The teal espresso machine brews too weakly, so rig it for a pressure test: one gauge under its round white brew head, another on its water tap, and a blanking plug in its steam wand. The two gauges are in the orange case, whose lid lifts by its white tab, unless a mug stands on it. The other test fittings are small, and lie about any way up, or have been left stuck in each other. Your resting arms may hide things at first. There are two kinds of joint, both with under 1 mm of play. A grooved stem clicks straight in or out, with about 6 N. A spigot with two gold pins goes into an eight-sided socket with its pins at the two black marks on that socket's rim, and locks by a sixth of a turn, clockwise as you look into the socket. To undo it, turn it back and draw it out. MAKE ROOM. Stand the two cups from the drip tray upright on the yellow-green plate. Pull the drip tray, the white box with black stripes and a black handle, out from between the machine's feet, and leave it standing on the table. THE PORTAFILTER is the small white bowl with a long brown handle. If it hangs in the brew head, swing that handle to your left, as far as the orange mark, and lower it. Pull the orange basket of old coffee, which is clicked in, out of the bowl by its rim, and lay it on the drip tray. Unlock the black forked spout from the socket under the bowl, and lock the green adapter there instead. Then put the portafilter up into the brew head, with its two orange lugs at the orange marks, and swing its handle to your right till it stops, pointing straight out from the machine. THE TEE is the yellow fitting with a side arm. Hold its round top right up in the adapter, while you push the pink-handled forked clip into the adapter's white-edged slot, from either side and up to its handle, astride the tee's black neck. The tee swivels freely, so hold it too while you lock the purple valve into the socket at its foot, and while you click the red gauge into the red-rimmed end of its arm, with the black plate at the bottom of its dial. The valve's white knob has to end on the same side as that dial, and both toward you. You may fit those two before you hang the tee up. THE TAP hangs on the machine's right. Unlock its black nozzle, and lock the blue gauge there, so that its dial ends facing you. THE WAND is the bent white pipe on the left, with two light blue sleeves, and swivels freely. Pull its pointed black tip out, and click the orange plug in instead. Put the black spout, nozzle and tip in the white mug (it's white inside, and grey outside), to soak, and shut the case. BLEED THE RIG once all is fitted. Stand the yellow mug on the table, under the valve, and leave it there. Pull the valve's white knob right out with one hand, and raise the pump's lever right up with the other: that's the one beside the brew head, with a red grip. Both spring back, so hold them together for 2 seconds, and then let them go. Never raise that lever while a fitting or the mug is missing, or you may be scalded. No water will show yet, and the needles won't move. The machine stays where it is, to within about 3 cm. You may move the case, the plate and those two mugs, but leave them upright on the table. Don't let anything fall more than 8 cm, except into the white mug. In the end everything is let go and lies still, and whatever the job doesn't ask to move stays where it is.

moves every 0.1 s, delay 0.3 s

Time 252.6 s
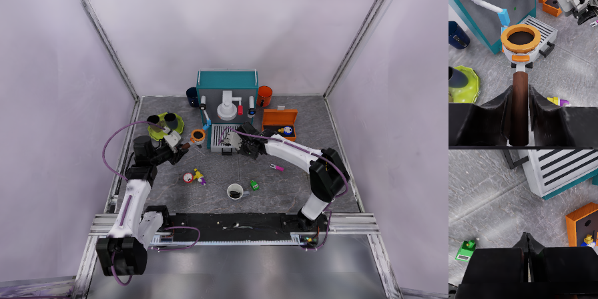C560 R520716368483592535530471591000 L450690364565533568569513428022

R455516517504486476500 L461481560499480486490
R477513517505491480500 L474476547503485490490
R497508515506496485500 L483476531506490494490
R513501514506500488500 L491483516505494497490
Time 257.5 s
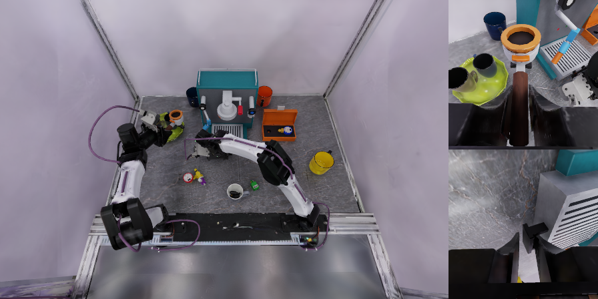C560 R497731376502594535500465594023 L434687383550527582586496449022

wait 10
R499498490493500500500
R499497479486500500500
R499496480487500500500
R500497477485500500500
R502501476484500498500
R503502475483500498500
R501501480487500498500
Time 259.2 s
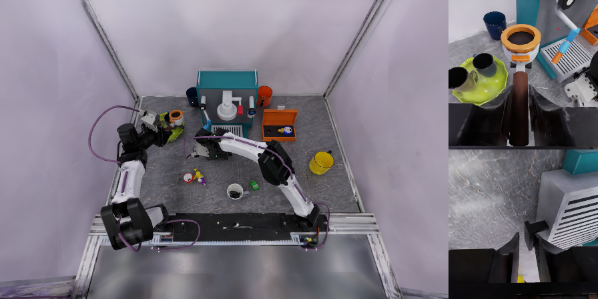C560 R496729373501596528501472596023 L434687383550527582586496449022

R503502481488499498500
R503502483488499498500
R502502485489500498500
R501501485489500498500
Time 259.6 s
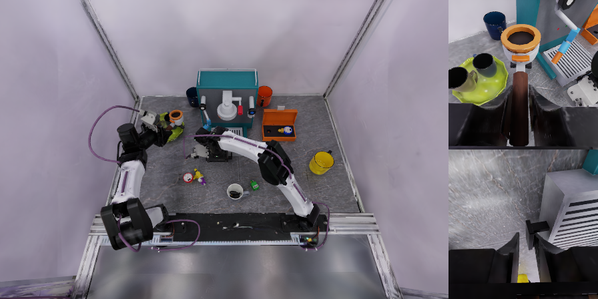C560 R496729368500599516502484599023 L434687383550527582586496449022

R501501484489499498500
R502501484489499498500
R502501487491500498500
R502501490493500498500
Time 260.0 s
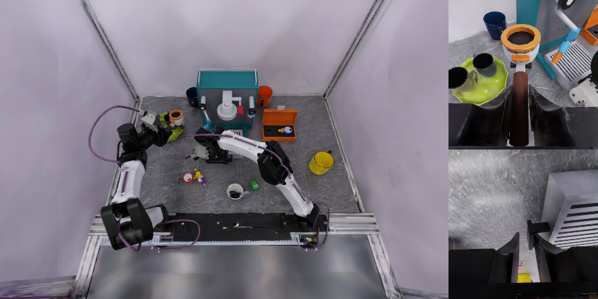C560 R496729364500600509502491600023 L434687383550527582586496449022

R502501493495500498500
R501501495496499498500
R501501496497499498500
R501501497497499498500
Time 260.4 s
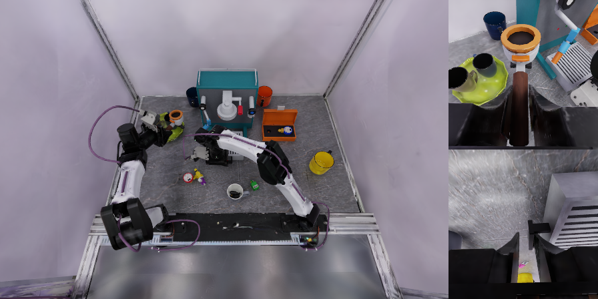C560 R496729362500600503502497600023 L434687383550527582586496449022

R501502497497500498500
R502501498
R501501498
hold
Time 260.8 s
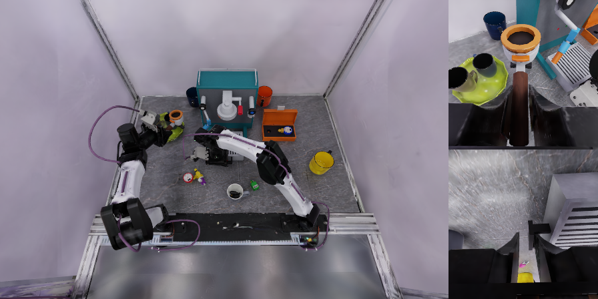C560 R496729361501600501502499600023 L434687383550527582586496449022

hold
hold
R499499501501500501477
R499499501501500501477
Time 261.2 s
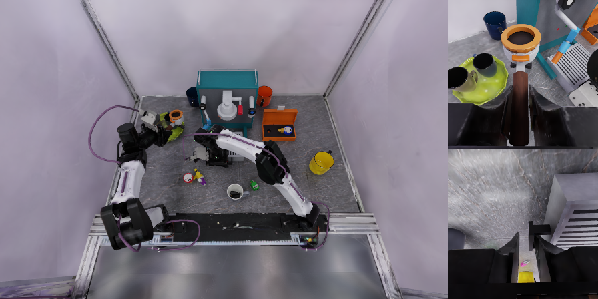C560 R496729361502600499502501600023 L434687383550527582586496449022

R499500501501500501486
R500500501501500501494
R501500500500500500494
R501499500500500500494
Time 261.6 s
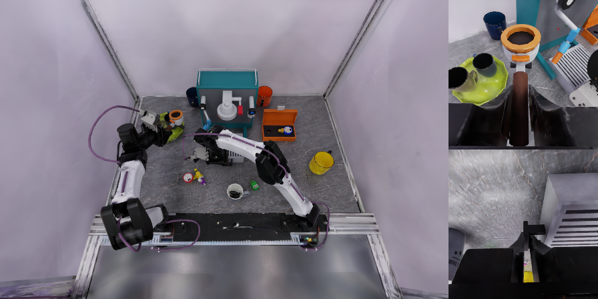C560 R496729360502600499502501600007 L434687383550527582586496449022

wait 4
R500488494
R500476489
R512473481500497500494
R524470475501494501494
R531470470501492501494
R540471471502494500494
R546477478502496498494
